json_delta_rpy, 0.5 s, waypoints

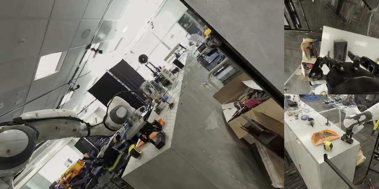R 559 207 20, 2 0 -100, -61 80 -1, 78. Camera 228 -517 317, 55 83 -7, 52 -41 -75

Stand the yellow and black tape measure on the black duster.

{"arm": {"position": {"x": 0.5, "y": 1.2, "z": 2.3}, "rotation": {"roll": -0.1, "pitch": 0.1, "yaw": 0.0}, "grip": 0.89}}
